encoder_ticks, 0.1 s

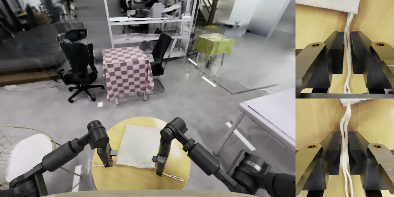R joints -57 101 49 -70 14 101 -21, 415 -74 17, 0 1 -100, 90 -43 0, 9. L joints -113 -90 144 -89 -19 102 27, 462 221 16, 0 0 -100, -99 -12 0, 9. Torso joints 155. Base. Camera 115 -1 787, 78 0 -63, 0 -100 0
1398,3196,2602,1257,2212,3196,1806,9,760,1029,3686,1031,1829,3210,2355,9,155,0,0,2048

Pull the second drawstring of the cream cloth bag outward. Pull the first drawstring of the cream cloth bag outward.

1389,3168,2602,1213,2225,3215,1806,0,760,1050,3674,1016,1819,3213,2369,0,155,0,0,2048
